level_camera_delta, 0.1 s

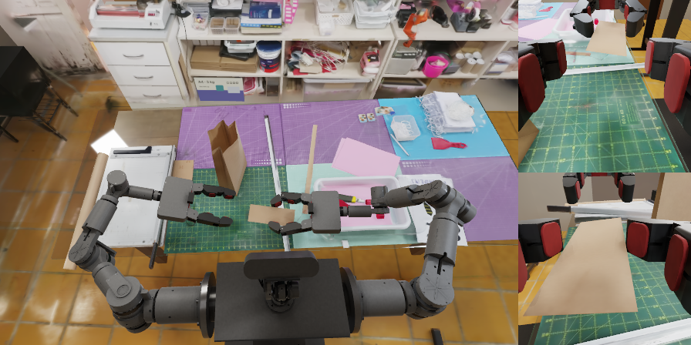R 26 1169 477, -98 17 7, 8 4 100, 54. L -150 1140 488, 95 30 -6, -8 4 -100, 106. Camera 1325, -2 86 50, 100 2 0

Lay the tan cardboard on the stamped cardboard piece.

R500500500500500500489 L537509496499500500500
